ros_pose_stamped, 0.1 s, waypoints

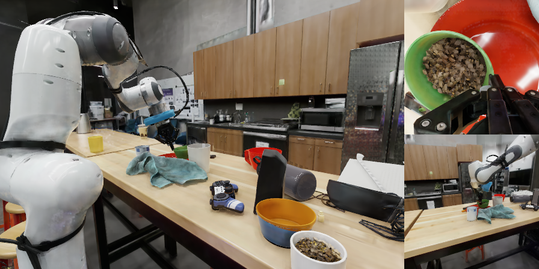R 588 160 85, 13 -27 -95, -50 81 -30, 2. Camera -168 -470 295, 84 51 -15, 52 -86 -4
pose: {position: {x: 0.5885, y: 0.1603, z: 0.0854}, orientation: {x: -0.267, y: 0.952, z: -0.151, w: 0.026}}
gripper: {position: 0.0021}

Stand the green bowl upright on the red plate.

pose: {position: {x: 0.5930, y: 0.1642, z: 0.0631}, orientation: {x: -0.262, y: 0.951, z: -0.161, w: 0.024}}
gripper: {position: 0.0001}
